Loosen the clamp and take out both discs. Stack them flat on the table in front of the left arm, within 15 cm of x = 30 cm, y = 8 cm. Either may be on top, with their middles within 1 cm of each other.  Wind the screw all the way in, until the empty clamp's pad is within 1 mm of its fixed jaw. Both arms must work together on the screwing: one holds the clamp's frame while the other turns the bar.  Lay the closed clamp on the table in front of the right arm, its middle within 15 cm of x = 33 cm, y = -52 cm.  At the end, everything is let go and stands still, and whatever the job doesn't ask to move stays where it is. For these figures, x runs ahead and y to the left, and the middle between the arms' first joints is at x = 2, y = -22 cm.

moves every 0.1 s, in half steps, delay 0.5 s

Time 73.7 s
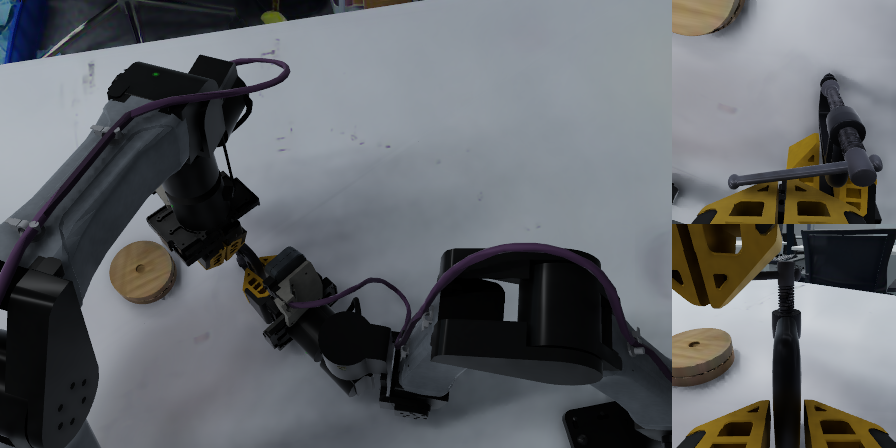C563 R472684328430507571571498570013 L462674325506598483572507569000

R498518491495490495490 L565520572512518501500
R496518491497490495490 L581514532510526502500
R496518491497490495490 L587508505508528502500
R496518491498490493490 L579508472503528503500
R496518491497490495490 L569506455501526502500
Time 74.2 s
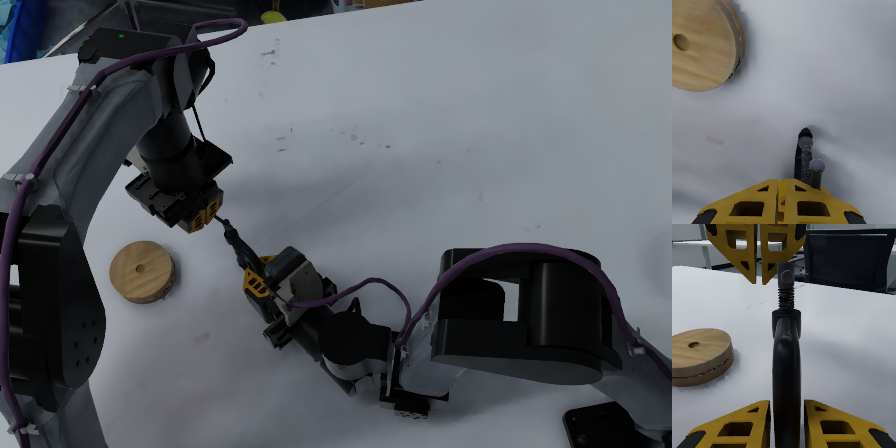C563 R472684328431507572572499570013 L458675339508599486566505575000

R497518489498490493490 L537502435498520501500
R496518491497490495490 L510494420493514502500
R496518491497490495490 L474496432493502502500
R496518491497490495490 L454496443493494502500
R496518491497490495490 L438508468493484504500
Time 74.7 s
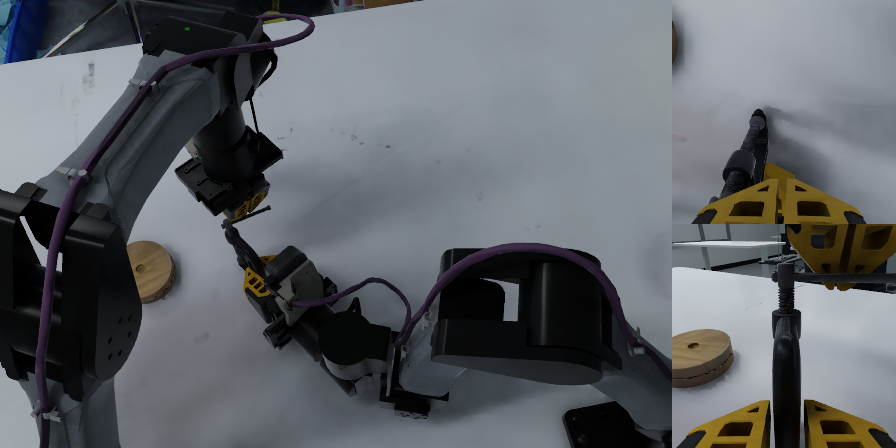C563 R472684328431507572572499570013 L472675338505599489577503563000

R498518491495490495490 L426518490491478504500
R498518491495490495490 L427526521493474504500
R498518491495490495490 L428528540493474504500
R496518491495490495490 L445526563497480503500
R498518491495490495490 L461528583501484504500
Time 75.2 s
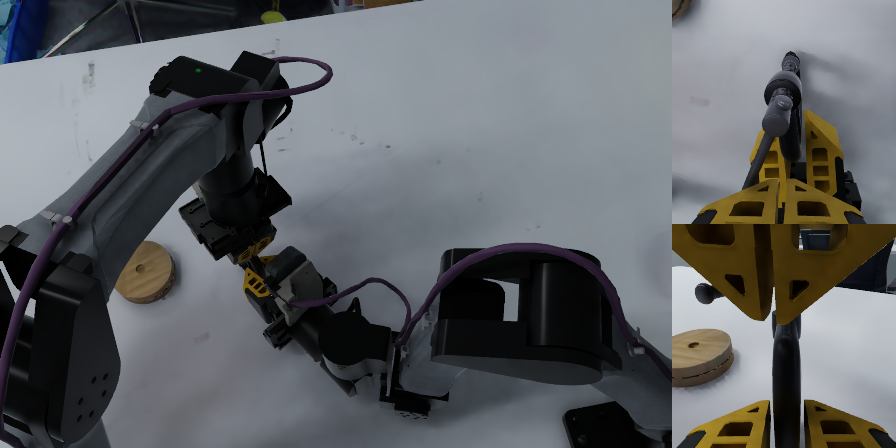C563 R472684328430507572572498570013 L470673324504599484579506561000

R498518491495490495490 L493526595507496504500
R498518491495490495490 L519524597512504503500
R496518491497490495490 L550522582512514501500
R496518491497490495490 L568520568512520501500
R498518491497490495490 L582514528510526502500
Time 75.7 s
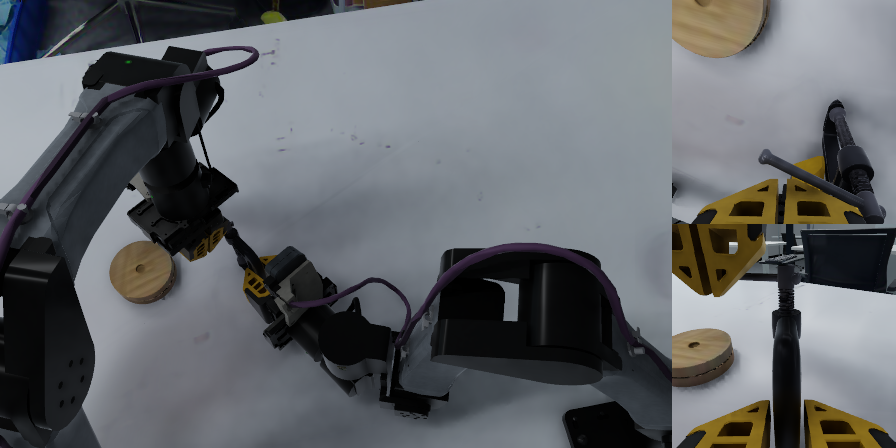C563 R472684328430507572572498570013 L458675331508598482566508574000

R498518491497490495490 L585506496508528502500
R498518491498490493490 L574506467503528503500
R498518491498490493490 L564504450500526502500
R498518491498490493490 L531498432496518501500
R496518491497490495490 L503494420493512502500
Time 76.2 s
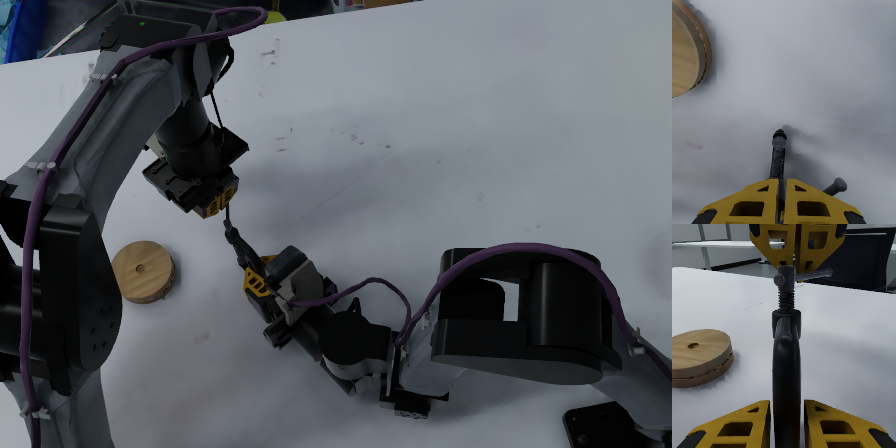C563 R472684328431507572572499570013 L466675341507599488572503569000

R496518491497490495490 L467496432493500502500
R496518491497490495490 L447498446493492502500
R496518491497490495490 L434510475493482504500
R496518491495490495490 L426522498490478506500
R498518491495490495490 L427528527493476504500
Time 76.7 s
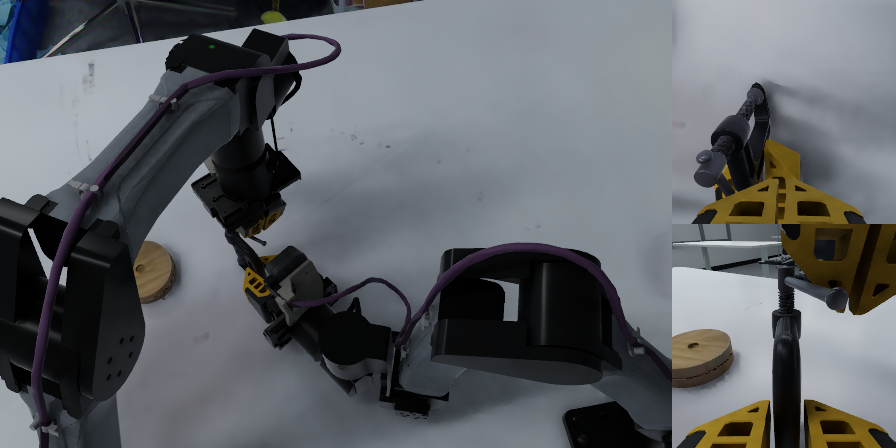C563 R472684328431507572572499570013 L474674329504599485581506559000

R498518491495490495490 L431530545493474504500
R496518491495490495490 L449530566497480503500
R496518491495490495490 L467530584501486504500
R498518491495490495490 L499526595508498502500
R498518491495490495490 L526524595512506503500
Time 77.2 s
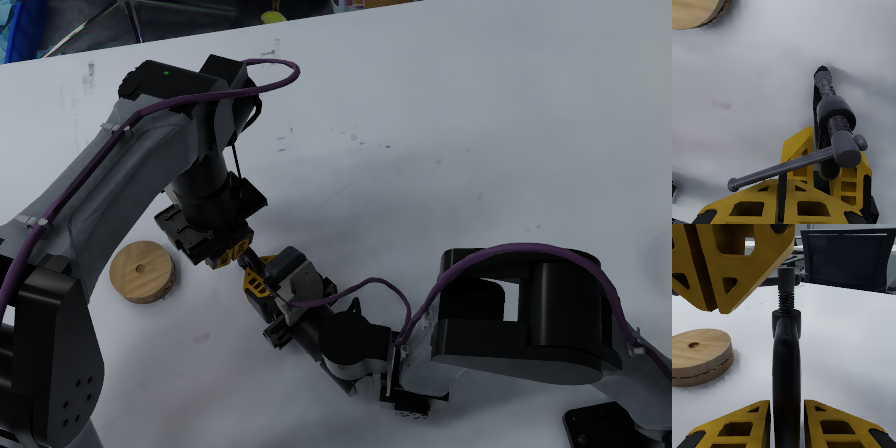C563 R472684328430507571572498570013 L462674325506598483572508569000

R496518491495490495490 L553520577512516503500
R496518491497490495490 L571520563512522503500
R498518491497490495490 L583512521510528502500
R496518491498490493490 L585508488506528501500
R497518489498490493490 L570506460501526502500
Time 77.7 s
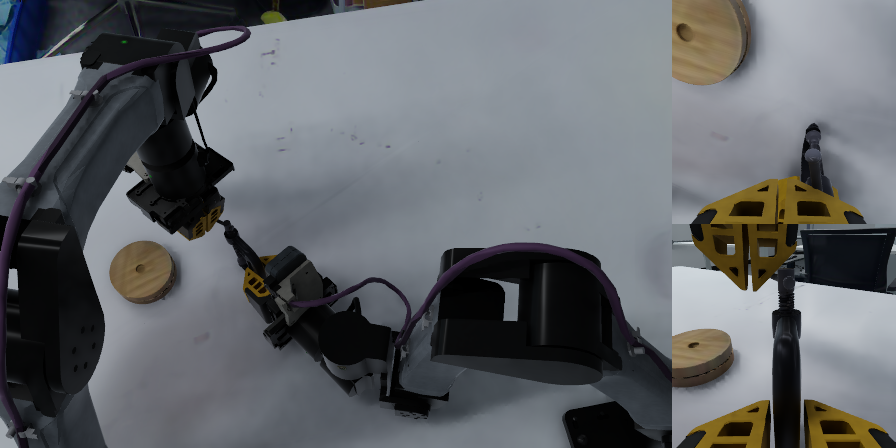C563 R472684328431507572572499570013 L459676338508598485566506575000

R498518491498490493490 L555502444500524502500
R496518491498490493490 L522494427496516501500
R497518489498490493490 L494492422493508502500
R497518489497490495490 L462496437493498502500
R496518491497490495490 L444500451493490502500
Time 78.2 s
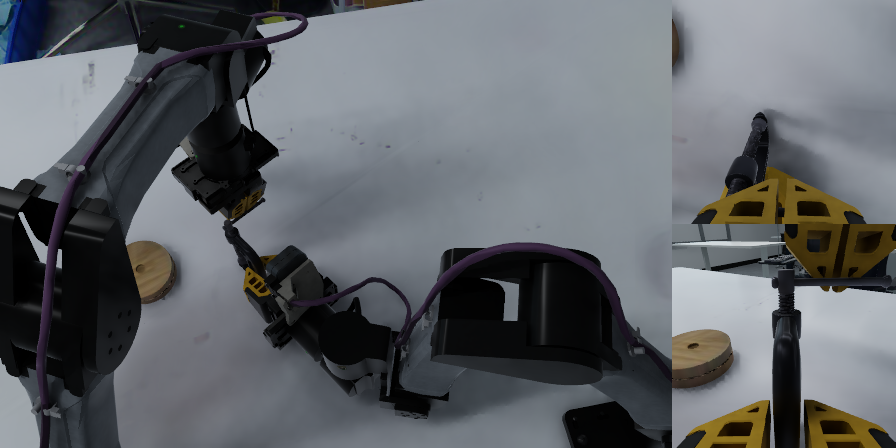C563 R472684328431507572572499570013 L471676340505599488576504565000

R496518491497490495490 L433514481491482504500
R496518491495490495490 L425526504490476506500
R498518491495490495490 L428530532493476504500
R498518491495490495490 L433532547493476504500
R497518489495490495490 L454532569497482503500
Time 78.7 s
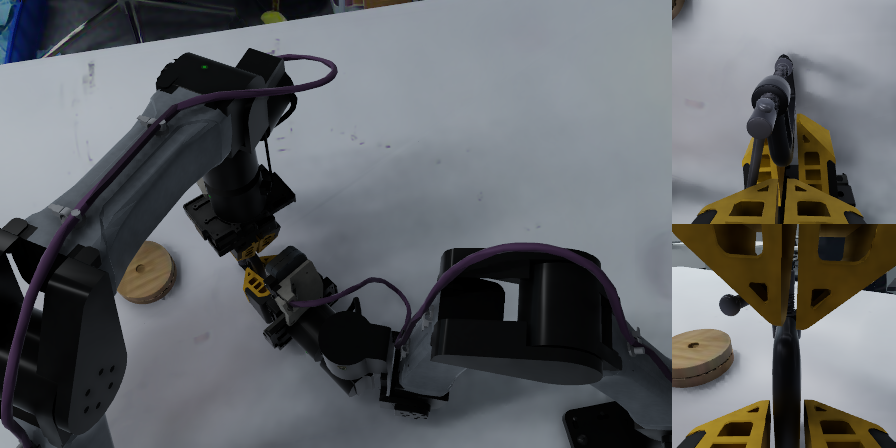C563 R472684328430507572572499570013 L470674324505599484578507562000

R496518491495490495490 L474530588503490505500
R496518491497490495490 L507526597510500502500
R498518491497490495490 L533524593512510503500
R496518491497490495490 L556520574512518503500
R496518491497490495490 L575518556512522501500
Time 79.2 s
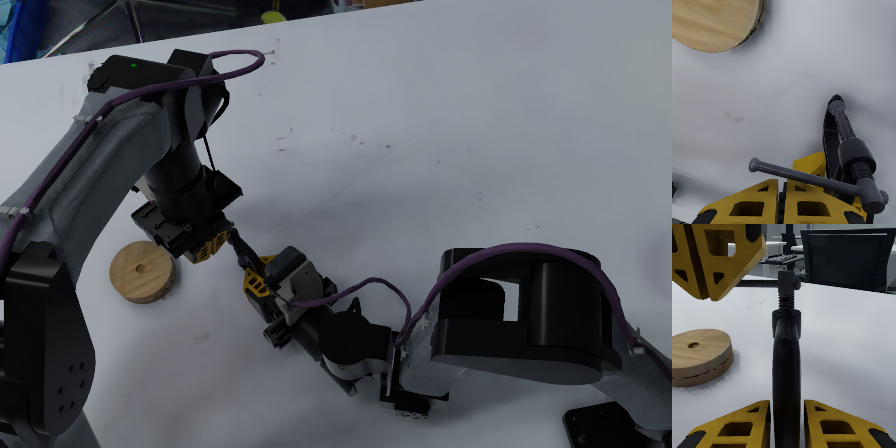C563 R472684328430507572572499570013 L458676330508598481567509574000

R497518489497490495490 L585512513508528502500
R497518489498490493490 L584508484506530501500
R497518489498490493490 L568504459501528502500
R497518489498490493490 L552500441500524502500
R497518489498490493490 L516494426496514501500
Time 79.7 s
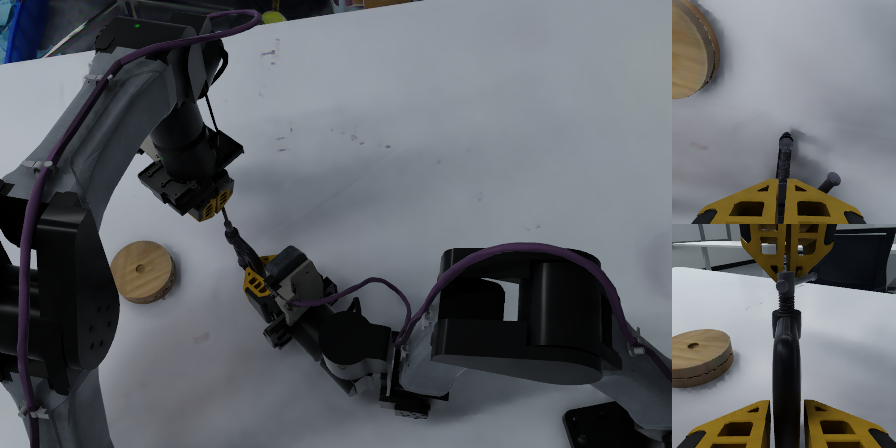C563 R472684328431507572572499570013 L464675341507599487571504571000

R496518491498490493490 L486492424493506502500
R496518491497490495490 L464496444496498501500
R497518489497490495490 L456500460495494503500
R496518491497490495490 L458504479497490503500
R496518491495490495490 L463508491497492503500
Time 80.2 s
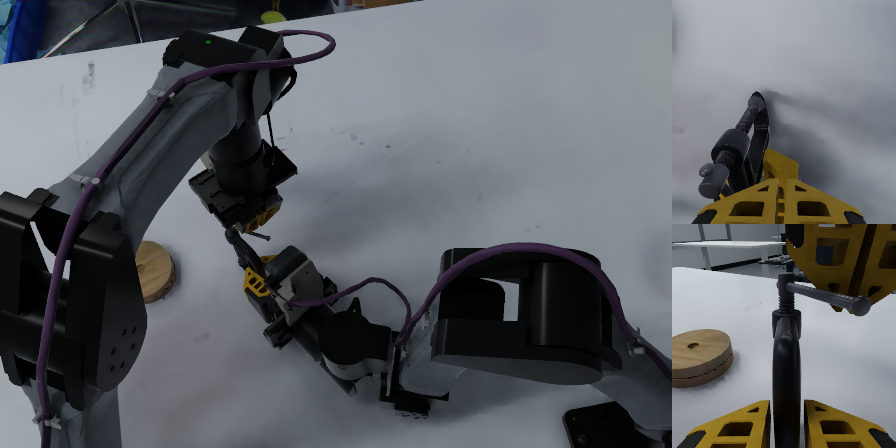C563 R472684328431507572572499570013 L475675330504599485580506559000

R496518491495490495490 L476506498
R496518491495490495490 L485506502
R497518489495490495490 L493504504
R496518491495490495490 L493504502
R497518489497490495490 L493502502
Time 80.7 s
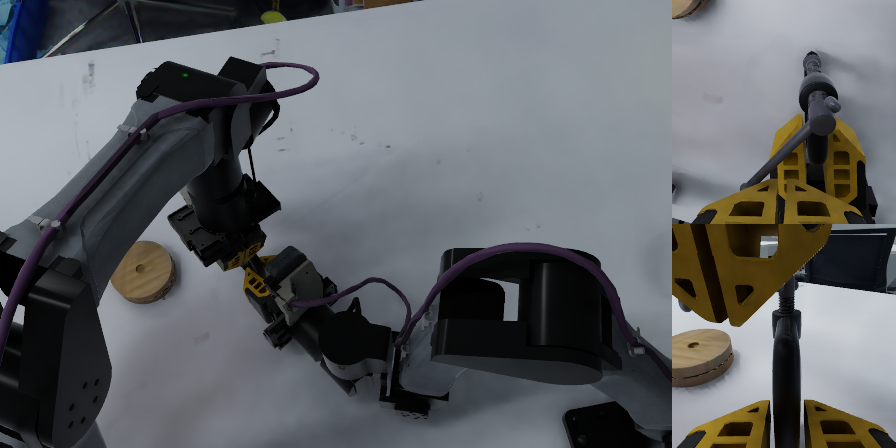C563 R472684328430507572572499570013 L469674323504598482578508562000

R496518491497490495490 L493504502
R496518491495490495490 L495502505
R496518491495490495490 L495502505
R496518491495490495490 L495502505
R496518491495490495490 L497500505
R496518491497490495490 L497500505
R497518489495490495490 L497500503
R496518491495490495490 L499500504
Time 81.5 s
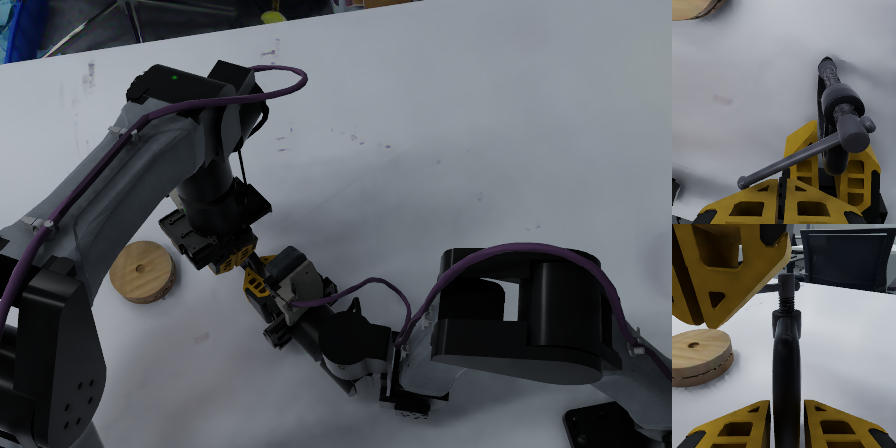C563 R472684328430507572572499570013 L467675322504598481577509563000

R496518491495490495490
R496518491497490495490
R497518489497490495490
R496518491495490495490
R496518491495490495490 L490506506500494500500
R496518491495490495490 L477510509498490500500
R498518491495490495490 L458520527496482501500
R496518491497490495490 L447528538494476500500
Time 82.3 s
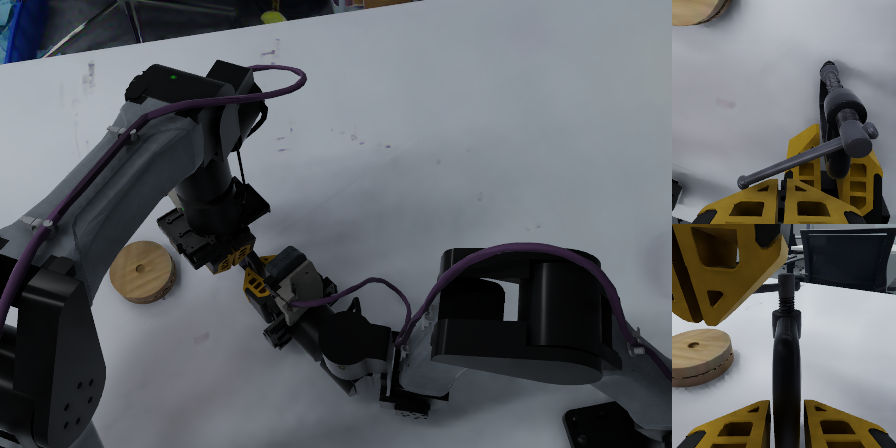C563 R472684328430507572572499570013 L467675323503598482577509563000

R497518489497490495490 L451530556494478500500
R496518491495490495490 L461530573498480500500
R496518491495490495490 L491524584504490499500
R496518491495490495490 L516520584507500498500
R497518489497490495490 L549516576509510498500
R497518489497490495490 L566516566509514496500
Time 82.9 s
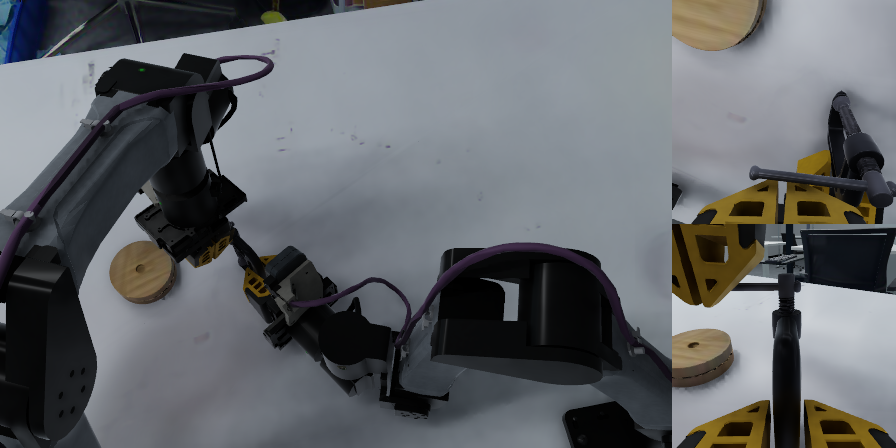C563 R472684328430507572572499570013 L458676328505598481568510572000

R497518489497490495490 L579512538507518498500
R497518489497490495490 L590510512505522497500
R497518489497490495490 L590506479501524496500
R497518489497490495490 L585504457497524497500
R497518489497490495490 L563498437495520497500
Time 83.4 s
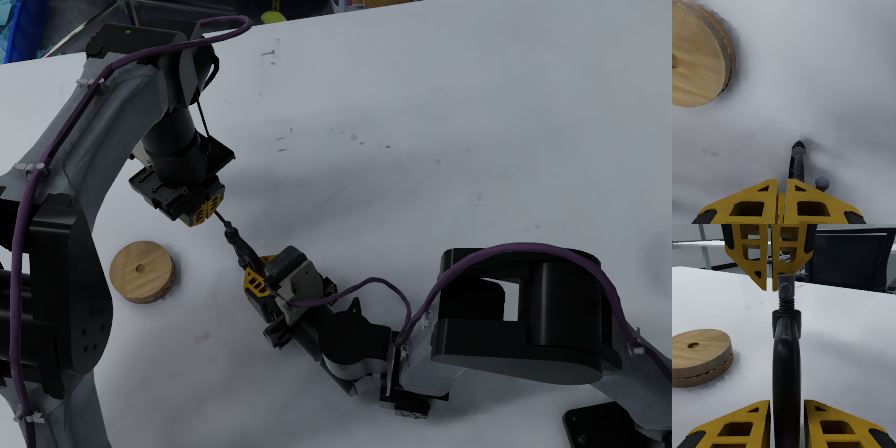C563 R472684328431507572572499570013 L460677342505599487569506573000

R497518489497490495490 L541486419493516496500
R497518489497490495490 L508484409489506495500
R497518489497490495490 L483488411486500497500
R496518491497490495490 L460498428484490498500
R496518491497490495490 L448504444484484498500
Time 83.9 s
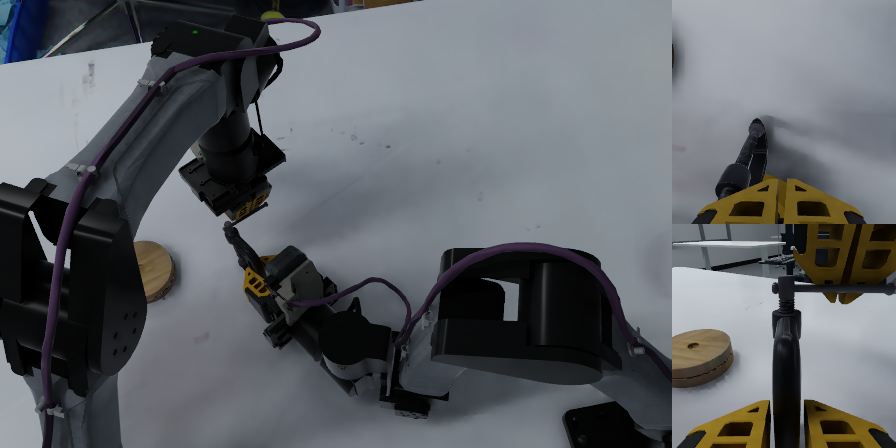C563 R472684328431507572572499570013 L472677340502599490578505562000

R498518491495490495490 L440520475482476500500
R498518491495492495490 L436532499479472501500
R498518491495492497490 L443532523484474500500
R498518491495492495490 L450532537486476499500
R498518491495492497490 L467522543492482498500
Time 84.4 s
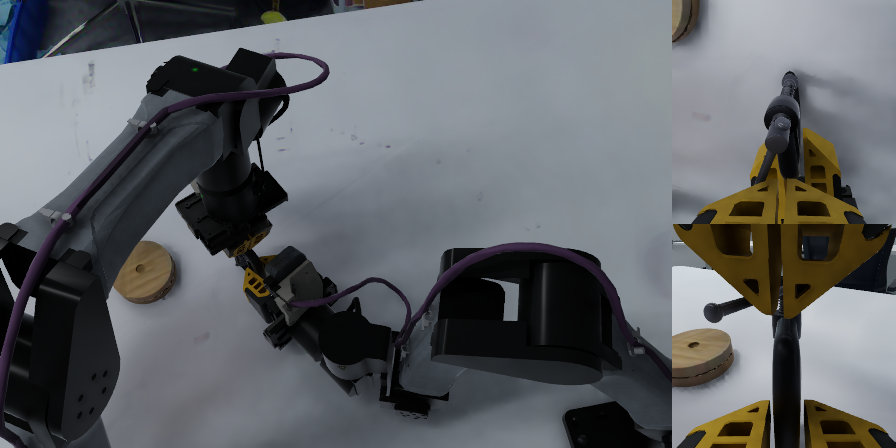C563 R472684328430507571571498570013 L469674327502599487579506561000

R498518491495492495490 L481508543499488498500
R498518491495492495490 L502504535
R498518491495490495490 L513506532500500498500
R498518491495492495490 L514512520
R498518491495492495490 L511516507494500499500
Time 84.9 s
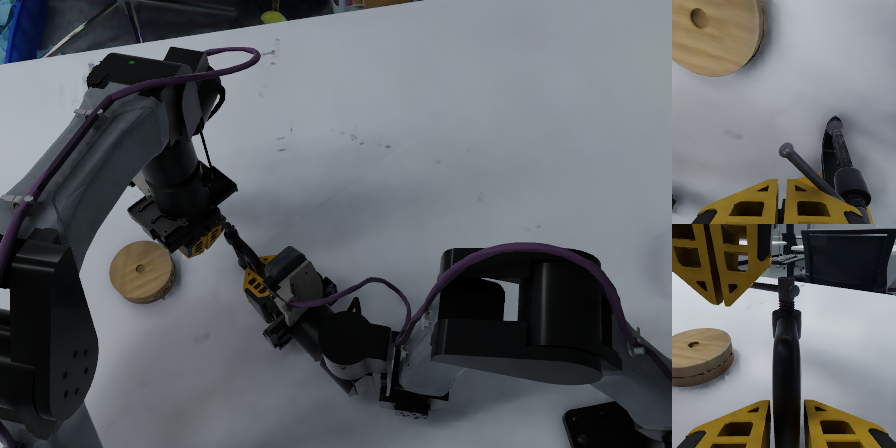C563 R472684328430507571571498570013 L455677332505598483566509574000

R498518491495492495490 L511516505492500498500
R498518491495492495490 L511516505494500499500
R498518491495492495490 L511516505494500499500
R498518491495492495490 L512514503494500499500
R498518491495492495490 L510512502494500499500
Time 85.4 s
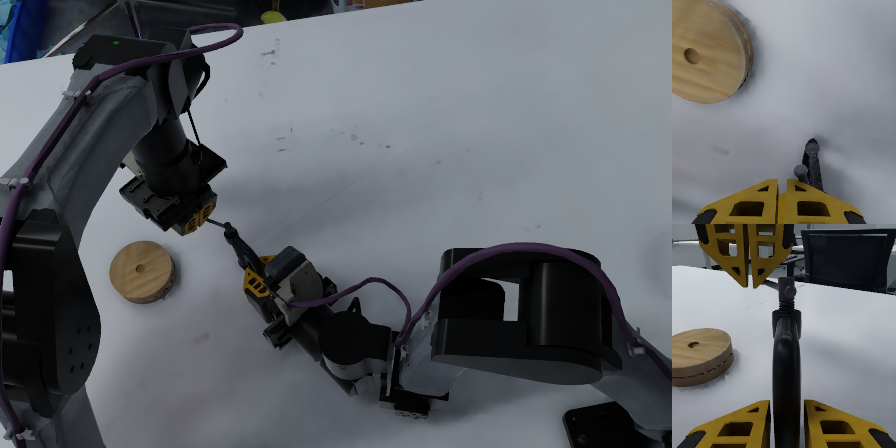C563 R472684328430507571571498570013 L455676336506599486566507575000

R498518491495492495490 L506508501
R498518491495492495490 L504504501
R498518491495492495490 L502504499
R498518491495492495490 L502504499
R498518491495492495490
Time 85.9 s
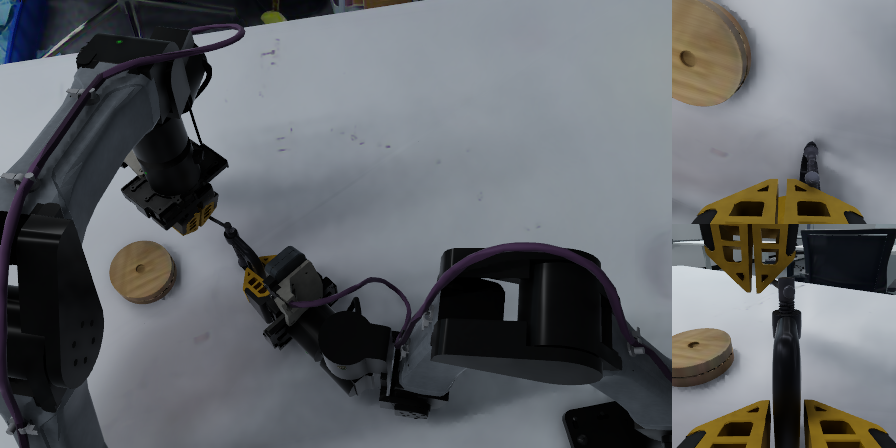C563 R472684328430507571571498570013 L455677337506599485566508575000

R498518491495490495490
R498518491495490495490
R498518491495492495490
R496518491495492495490
R496492491498490501490 L466480487504488499500
R494466492500490506490 L433458477511478499500
R492442492503490511490 L403440474517468498500
R487418493504492517490 L375420481524458502500
R487420493503492519490 L394422488528464503500
R487422495505492522490 L421436487522474503500
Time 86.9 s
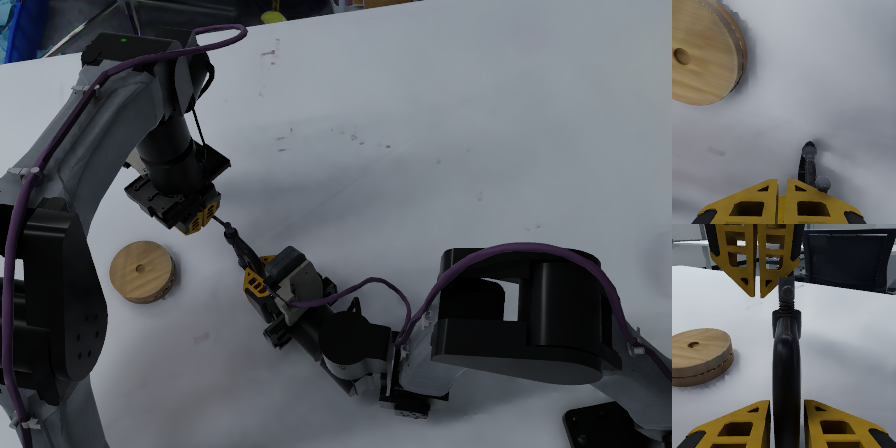C563 R472684328430507571571498570013 L456678337506598484566508575000

R487422495504492526490 L458460486514488503500
R487422495504492526490 L480474489509494504500
R487422495504492526490 L493480488507498504500
R487422495504492526490 L493480488507500504500
R487426495504492526490 L492478490507500504500
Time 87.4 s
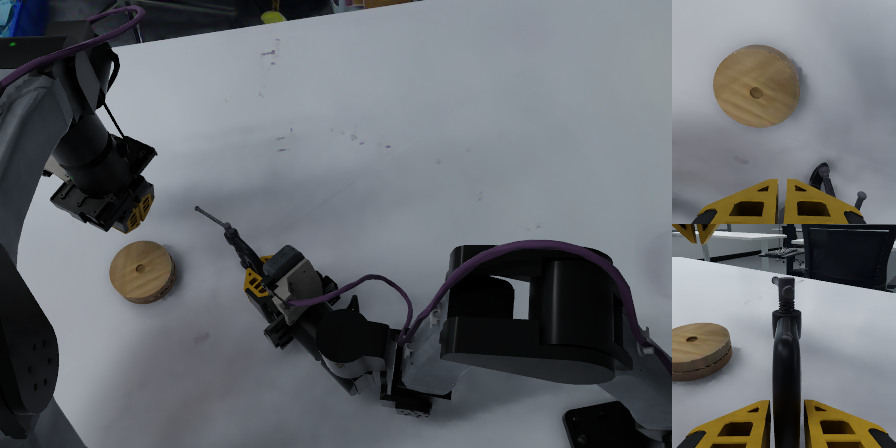C563 R472684328431510571571495570013 L436669335511599495545499589000

R484426496505492528490 L492476492507500504500
R484426498505494530490 L491478494507500504500
R486428499505496530490 L493486494
R488430499505498530490 L495496495
R491434502505500530490 L497504497
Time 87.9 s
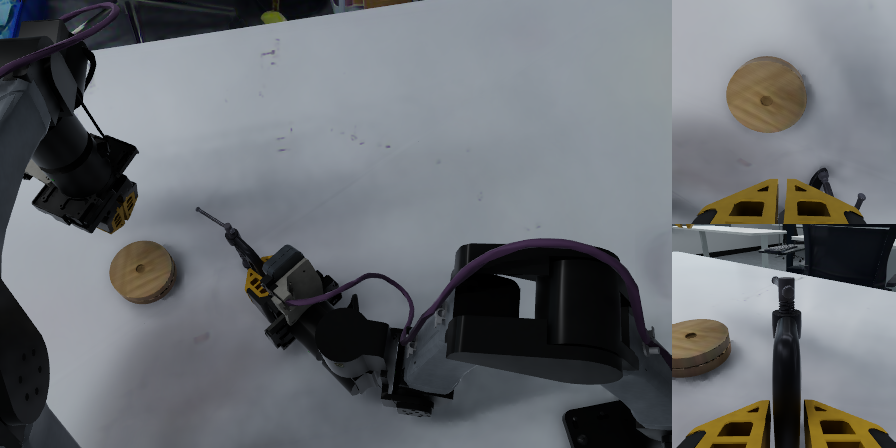C563 R473684328430512571571494571013 L436668334510599495544500590000

R493442502503500528490 L498504500
R493452502502502523490
R495460503503502519490
R495468503502502517490
R496476501501500513490
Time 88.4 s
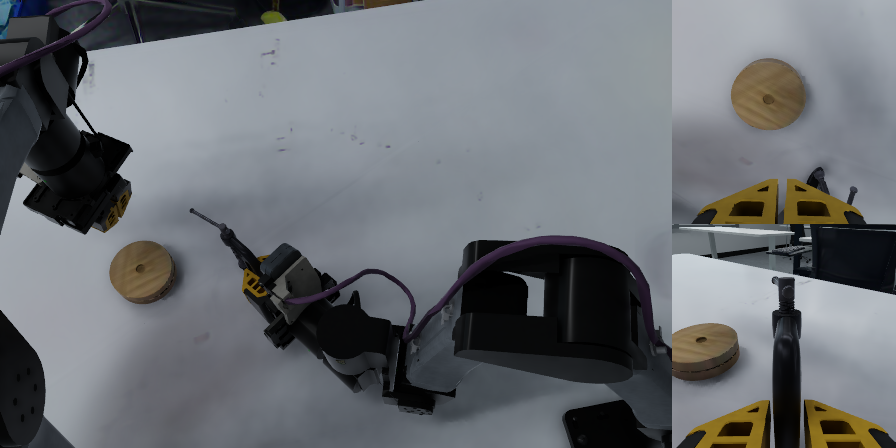C563 R471681327428510569569496573013 L435665333509600499544497590000

R496484501500500508490
R498492501
hold
hold
hold
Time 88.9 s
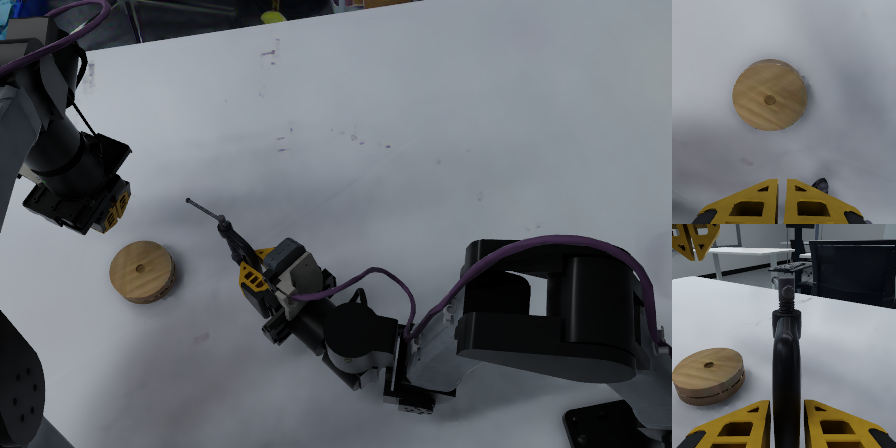C563 R471676327427502569569500573013 L435665333509600499544497590000

hold
R525512506506500477490
R549522512511500455490
R601526525516500426490
R638538532522500404490
R660546536522500394490
R663554534523498392490
